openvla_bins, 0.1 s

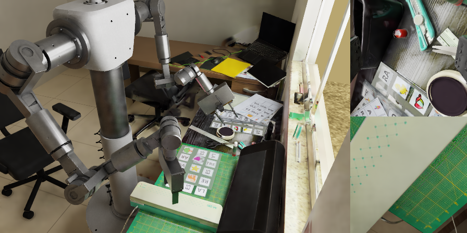R -16 285 1032, 1 83 56, 31 53 -79, 94. L 274 11 1345, 59 74 32, -81 52 28, 66. Base. Camera 957, 0 -83 -56

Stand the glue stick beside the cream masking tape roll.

128 128 128 128 128 128 255 129 142 124 128 121 135 179 128 128 128
